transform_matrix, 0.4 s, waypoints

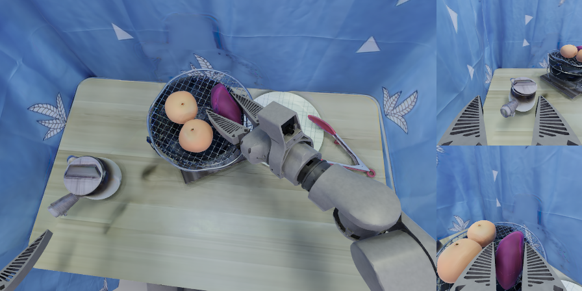R 542 -22 199, 64 67 -39, 70 -71 -7, 62. L 230 381 185, 90 0 -44, 0 -100 0, 118. Base. Camera 301 -57 679, 29 8 -95, 10 -99 -5
right matrix: 0.323 0.700 0.637 0.542 0.224 -0.710 0.667 -0.022 0.919 -0.073 -0.386 0.199; gripper: 0.062
left matrix: 0.436 0.000 0.900 0.230 -0.001 -1.000 0.000 0.381 0.900 -0.001 -0.436 0.185; gripper: 0.118
base: 0.000 0.000 0.000

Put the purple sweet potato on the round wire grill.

right matrix: 0.322 0.702 0.636 0.543 0.234 -0.709 0.665 -0.022 0.917 -0.065 -0.392 0.197; gripper: 0.080
left matrix: 0.435 -0.002 0.900 0.230 -0.002 -1.000 -0.001 0.381 0.900 -0.002 -0.435 0.185; gripper: 0.120
